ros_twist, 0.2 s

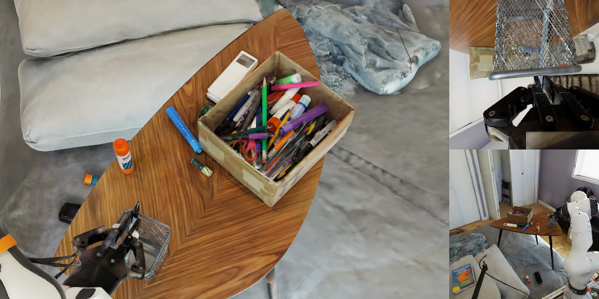R 587 -195 119, 42 84 -35, -89 46 5, 9. Camera 726 -559 1106, 3 45 -89, 100 -6 0

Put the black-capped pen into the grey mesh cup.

twist: {linear: {x: 0.002, y: 0.001, z: -0.001}, angular: {x: -0.01, y: -0.01, z: 0.01}}
gripper: {position: 0.003}
